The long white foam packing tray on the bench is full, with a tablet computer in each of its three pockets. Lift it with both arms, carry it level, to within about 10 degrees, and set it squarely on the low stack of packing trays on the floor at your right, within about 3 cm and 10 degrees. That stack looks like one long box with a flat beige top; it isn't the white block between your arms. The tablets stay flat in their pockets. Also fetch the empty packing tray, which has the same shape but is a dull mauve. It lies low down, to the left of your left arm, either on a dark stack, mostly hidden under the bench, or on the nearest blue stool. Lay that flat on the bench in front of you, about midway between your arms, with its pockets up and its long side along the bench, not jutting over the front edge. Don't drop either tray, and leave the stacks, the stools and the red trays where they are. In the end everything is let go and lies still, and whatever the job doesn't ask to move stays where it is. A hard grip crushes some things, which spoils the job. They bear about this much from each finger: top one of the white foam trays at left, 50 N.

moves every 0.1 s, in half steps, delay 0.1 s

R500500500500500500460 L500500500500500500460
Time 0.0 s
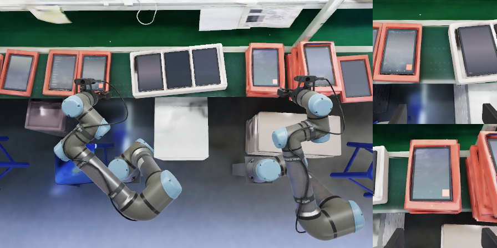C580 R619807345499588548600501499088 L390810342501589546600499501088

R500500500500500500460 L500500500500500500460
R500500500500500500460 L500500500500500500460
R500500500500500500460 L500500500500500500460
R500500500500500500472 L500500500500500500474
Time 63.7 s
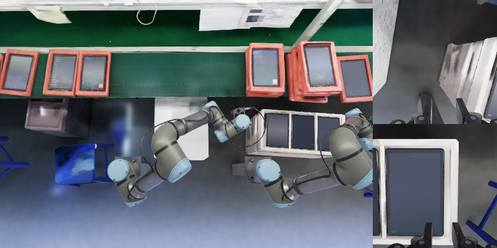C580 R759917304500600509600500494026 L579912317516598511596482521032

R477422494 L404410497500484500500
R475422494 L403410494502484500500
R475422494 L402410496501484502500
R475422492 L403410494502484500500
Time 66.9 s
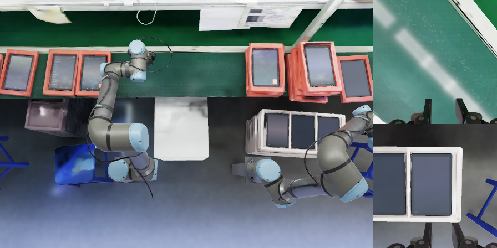C580 R750885301500600509600500494026 L434876403503599512566489575032

L260500529499482498500
L286500523499482498500
L289502501499482498500
L257502481499480498500
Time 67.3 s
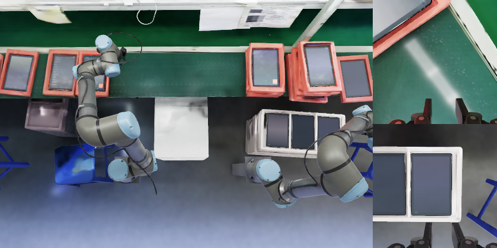C580 R750885301500600509600500494026 L397876408503599511557489581032

L284500481499484498500
L291500460500484498500
L269500436500482498500
L290502441500482498500
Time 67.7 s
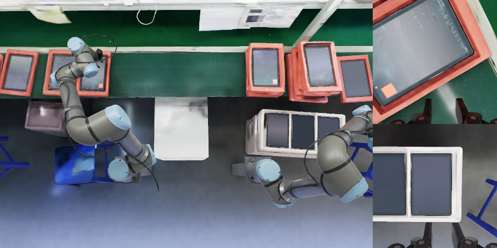C580 R750885301500600509600500494026 L357876403503599511548489587032

L306502425501484496500
L289502396501482496500
L313500406500484498500
L332500396500486498500
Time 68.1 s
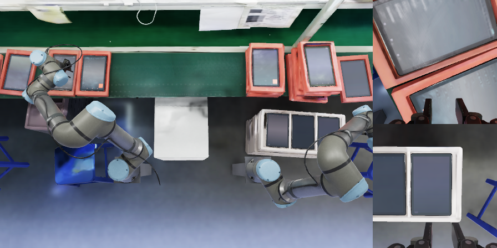C580 R750885301500600509600500494026 L316876387503599512537488592032

L324500370500484498500
L267500310503476497500
L297502305503478497500
L324502305505480497500
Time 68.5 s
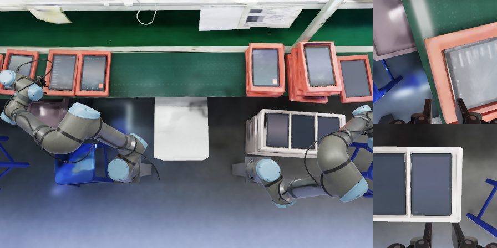C580 R750885301500600509600500494026 L282876361503599513526487596032

L350502308504482499500
L373500314504482499500
L397500328502484500500
L417500345502486500500
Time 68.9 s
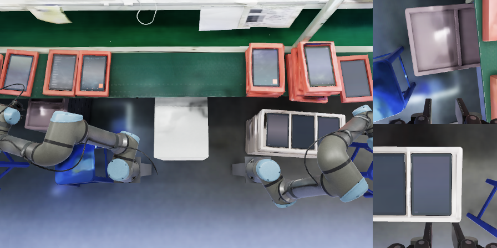C580 R750885301500600509600500494026 L252876322502599516513484598032

L438502367502490500500
L453502391502492499500
L468500422502494499500
L481500454
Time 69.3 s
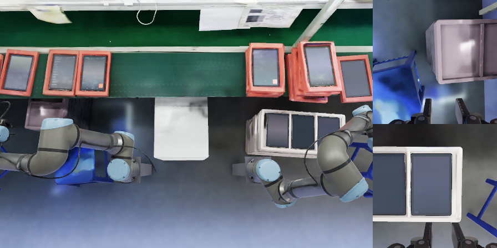C580 R750885301500600509600500494026 L243876302502599517507483598032

L493500480
hold
hold
hold
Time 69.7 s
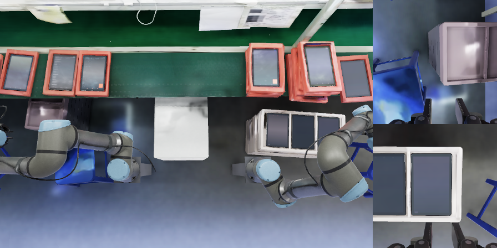C580 R750885301500600509600500494026 L242876298502598517506482598032

hold
L494522507498500500500
L476580523494500500500
L455662547490500500500
L450736568485500500500
L463784581484500500500
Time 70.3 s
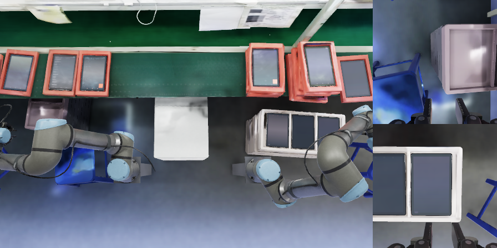C580 R750885301500600509600500494026 L235901305502599512506488599032

L489798584481500501500
L512784577483498502500
L526734560487498503500
L526654537491500502500
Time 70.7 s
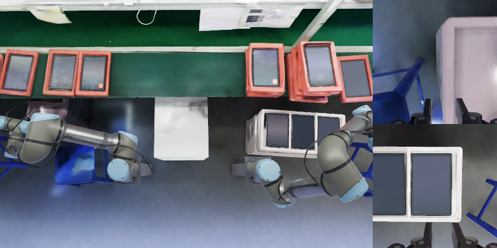C580 R750885301500600509600500494026 L235947317501600503506497600032

L515568516
L503516505
hold
hold
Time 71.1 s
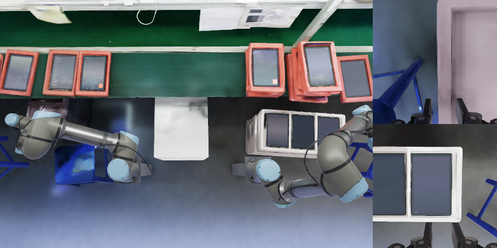C580 R750885301500600509600500494026 L237961321500600500506500600032

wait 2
L500502500
L500504502
L500504502
L498504501
L498504500
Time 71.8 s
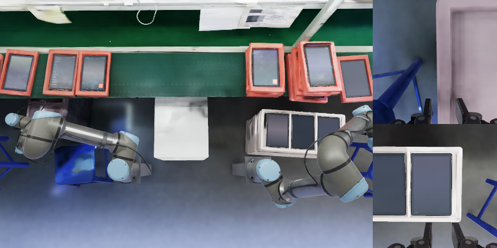C580 R750885301500600509600500494026 L237961321500600500506500600032

L498506501
L498506501
L498506501
L498504501
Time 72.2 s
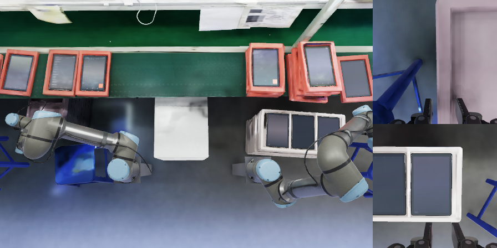C580 R750885301500600509600500494026 L237962321500600500506500600032

L498504500
L498504500
L500506500
L500506500
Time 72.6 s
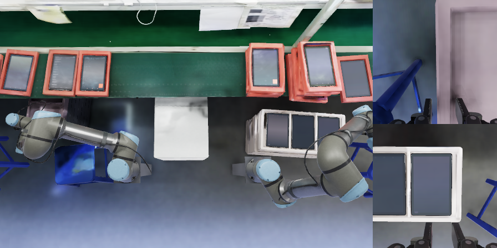C580 R750885301500600509600500494026 L237963321500600500506500600032

L498506500
L498504500
L498504500
L500504500
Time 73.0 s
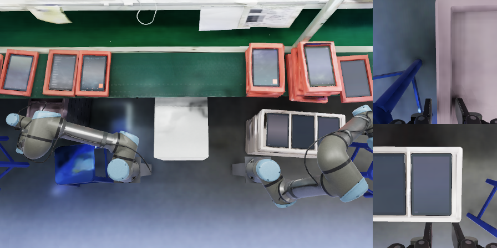C580 R750885301500600509600500494026 L237964321500600500506500600032

L500506500
hold
L500504500
L500504500
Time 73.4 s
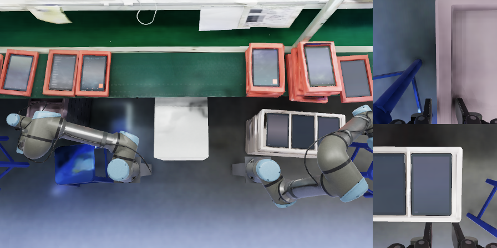C580 R750885301500600509600500494026 L237965321500600500506500600032

L500506500
L500504500
L498504500
hold
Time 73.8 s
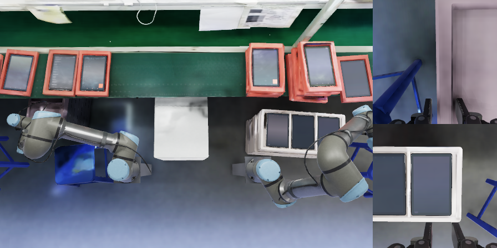C580 R750885301500600509600500494026 L237966321500600500506500600032

L500500500
L500500500
L500498500
L500496498
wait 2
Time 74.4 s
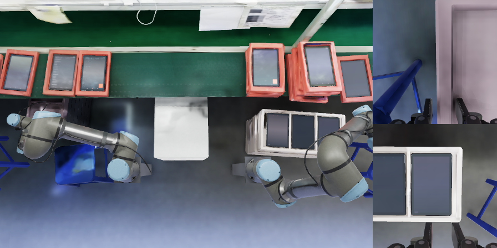C580 R750885301500600509600500494026 L237966321500600500506500600032

hold
hold
hold
L500496500500500500469
L500496500500500500469
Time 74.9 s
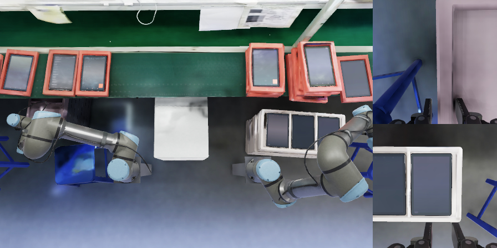C580 R750885301500600509600500494026 L237965321500600500506500600031

L500490500500500500470
L500486500502500500482
L500474502504500501482
L500466502506500500482
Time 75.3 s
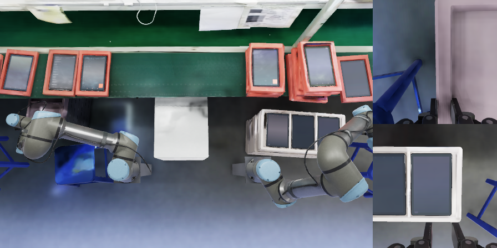C580 R750885301500600509600500494026 L237963321500600501506499600019

L500462502
L500466500504498499490
L500480500
L500492500
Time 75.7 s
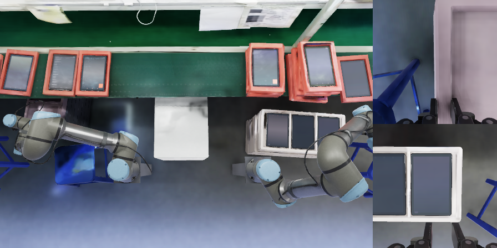C580 R750885301500600509600500494026 L237957321500600503506497600019

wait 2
L498498493
L490498473500504500490
L478498441500510500490
L467500407500516500490
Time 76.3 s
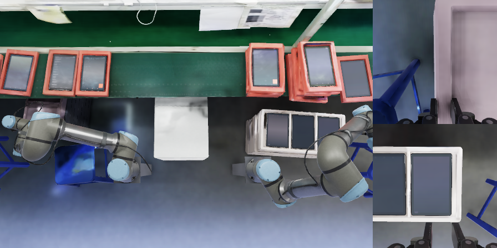C580 R750885301500600509600500494026 L236957318500600504507496600019

L460500379500520500490
L458500354500522500490
L461498334500524500490
L467498319500526502490
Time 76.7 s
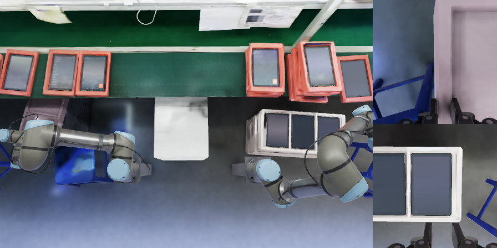C580 R750885301500600509600500494026 L229957296501600504519496598019

L474498308500528502490
L482500302500530500490
L492498302500528500490
L502498309500528500490
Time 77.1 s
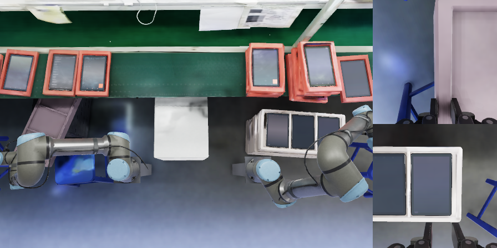C580 R750885301500600509600500494026 L224957261501600504536496593019

L510498319498526500490
L516500335499524498490
L521500357500520498490
L519498383500518500490
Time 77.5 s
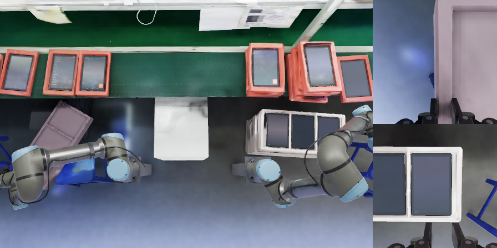C580 R750885301500600509600500494026 L227957229502600503550496586019

L518498412500514500490
L512498445500508500490
L506500475
L501500494
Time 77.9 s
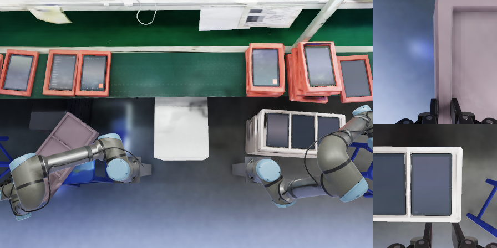C580 R750885301500600509600500494026 L229957214503600503557496582019

hold
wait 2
L500482502
L500464502500502500490
L500426502500506500490
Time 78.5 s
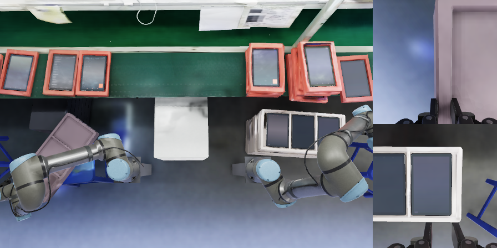C580 R750885301500600509600500494026 L229955213503600503557496582019

L499402504500508500490
L499378504500508500490
L501372504500506500490
L501368504500506500490
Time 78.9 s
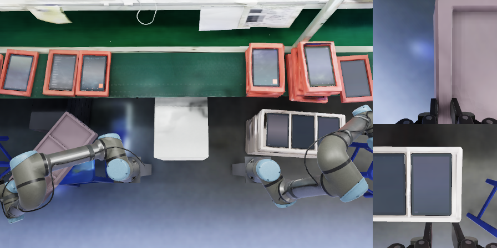C580 R750885301500600509600500494026 L229937214503600503560496580019

L499368504500508500490
L499368506500508500490
L501368511500508502490
L509370523498508501490
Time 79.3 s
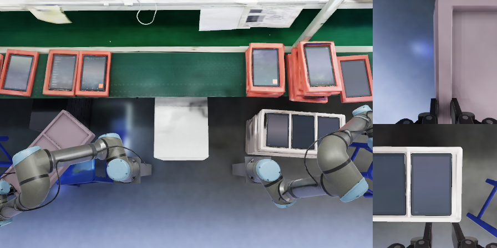C580 R750885301500600509600500494026 L230913214503600504564495577019

L512374534498510500490
L517380548500512500490
L520384559500512500490
L529394573500512502490
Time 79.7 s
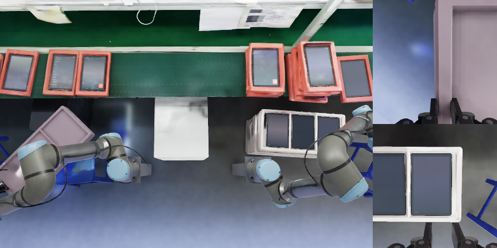C580 R750885301500600509600500494026 L232891221503600503569496573019

L533402581500512500490
L537406583500512500490
L536408585500512500490
L534410585500512500490
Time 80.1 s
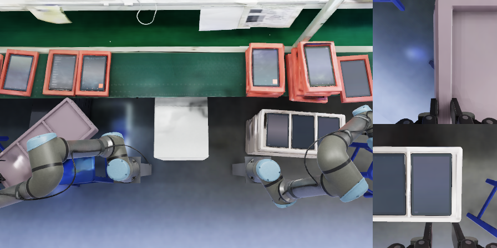C580 R750885301500600509600500494026 L239870237503600503575496567019

L533416581500512500490
L524436562500510500490
L517452546500506500490
L507478520
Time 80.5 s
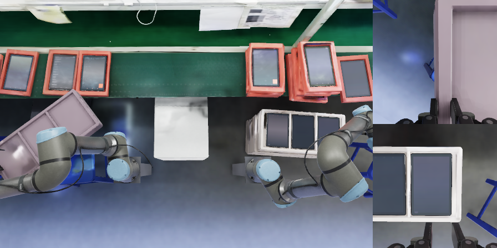C580 R750885301500600509600500494026 L244858249503600503579496562019

L504490509
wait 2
L498500510
L500502535500502502490
L502508575500506502490
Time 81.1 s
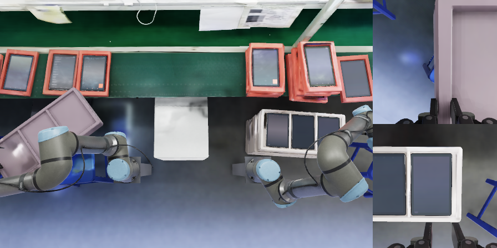C580 R750885301500600509600500494026 L245857251503600503579496562019

L508514615500510500490
L515518654500512500490
L528524686500512500490
L545528717500514500490
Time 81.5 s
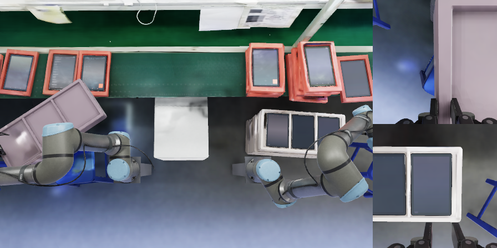C580 R750885301500600509600500494026 L246859273503600502582497557019

L568530738500516498490
L593532754500520498490
L622536763500520500490
L651538769500522500490
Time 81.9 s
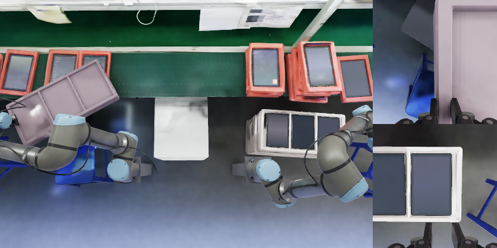C580 R750885301500600509600500494026 L259863317503600502588496548019

L606526669500514500490
L626526663499514498490
L662530677498516500490
L648526659498514500490
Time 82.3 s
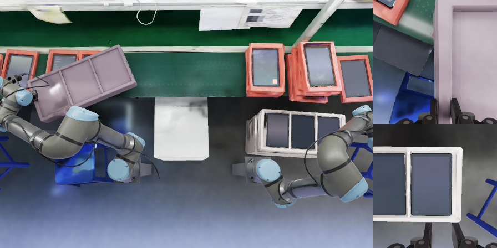C580 R750885301500600509600500494026 L288869359503600501593496537019

L659526641500514500490
L695530646500516498490
L677526627500516498490
L682526605500514500490
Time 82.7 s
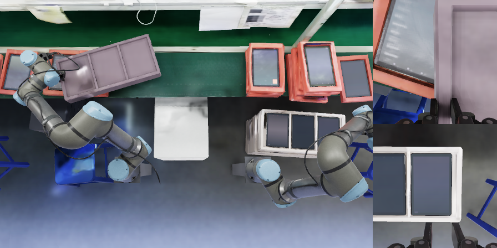C580 R750885301500600509600500494026 L321873385504600501596496527019

L711528602500516500490
L690524589500514500490
L686524565498514500490
L709526556498514500490
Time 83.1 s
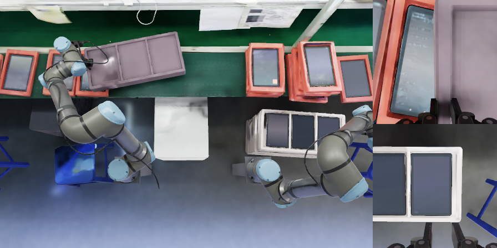C580 R750885301500600509600500494026 L349876399504600501598496520019

L785534563498520500490
L763532537500518500490
L742528515500518500490
L712526500500516500490
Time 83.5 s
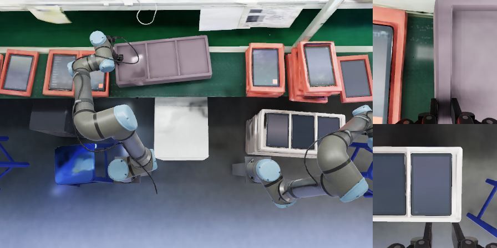C580 R750885301500600509600500494026 L399882408503600501600497508019

L682522488498512500490
L646520483498510500490
L607514484498506500490
L565512489
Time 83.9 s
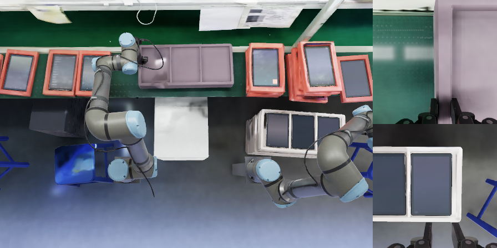C580 R750885301500600509600500494026 L428884406504600500600496501019

L528506495
L509506498
L500504498
L500504498
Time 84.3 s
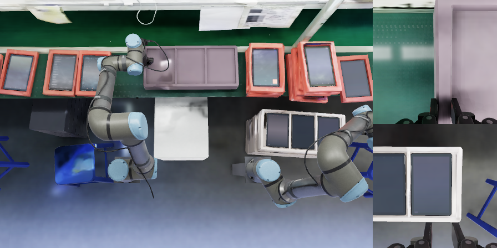C580 R750885301500600509600500494026 L432885405504600500600496501019

L500504498
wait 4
L501518502
L507552504
L509566504
L506544501
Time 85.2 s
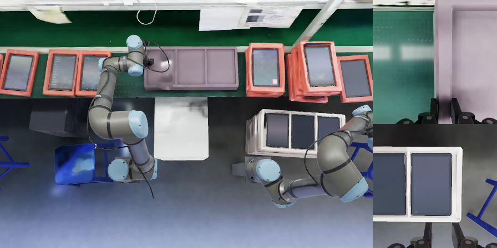C580 R750885301500600509600500494026 L433892406504600500600496501019

L502512500
hold
hold
hold
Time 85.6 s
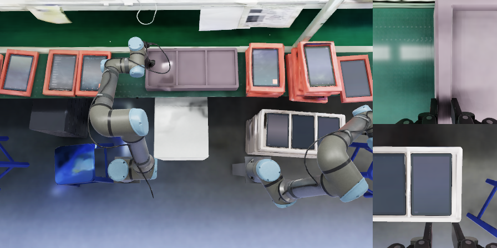C580 R750885301500600509600500494026 L433894406504600500600496501019

L498502500
L498504500
L500506500
L500506500
L500504500
L500504500
L500506500
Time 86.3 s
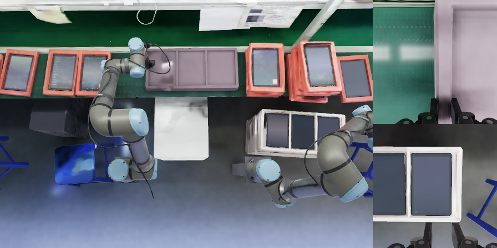C580 R750885301500600509600500494026 L433895406504600500600496501019

L500506500
L498506500
L498506500
L498506500
L500506500
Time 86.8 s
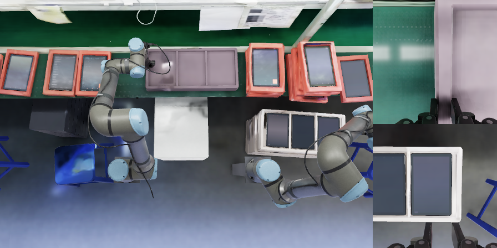C580 R750885301500600509600500494026 L433896406504600500600496501019

L500506500
L500506502
L500500500
hold
L500498498
L500496500
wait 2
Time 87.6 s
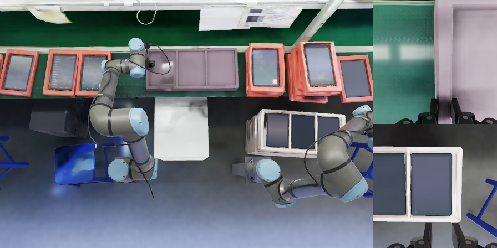C580 R750885301500600509600500494026 L433896405504600499600496501019

hold
hold
L500498502500500500514
L500498500500500500514
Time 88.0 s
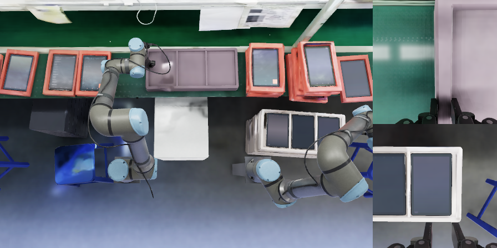C580 R750885301500600509600500494026 L433896405504600499600496501019

L500500500500500500514
L500500500500500500507
L500502500
hold
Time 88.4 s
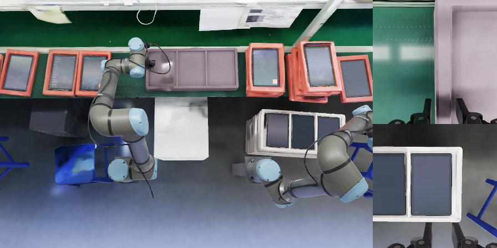C580 R750885301500600509600500494026 L433895406504600500600496501032

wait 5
L499480498
L499460498
L493422486
L486402474
L479388453
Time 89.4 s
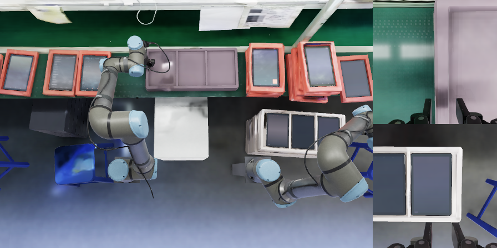C580 R750885301500600509600500494026 L432885403504600499600496501032

L474392446
L472396439
L472398439
L477418451
